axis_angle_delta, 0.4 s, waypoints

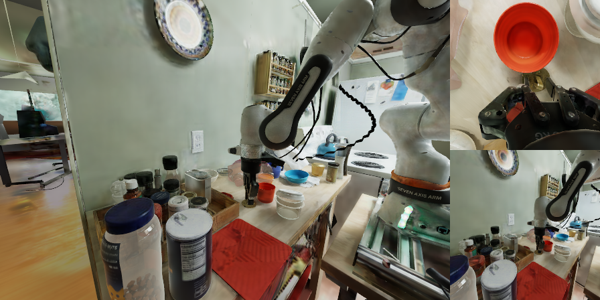R 405 319 24, 0 0 -100, -81 59 0, 37. Camera 51 766 333, 73 -65 -21, -66 -75 2

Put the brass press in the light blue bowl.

position: 0.0 -0.1 0.1; rotation: -0.43 -0.10 0.90 0.1; gripper: 0.0
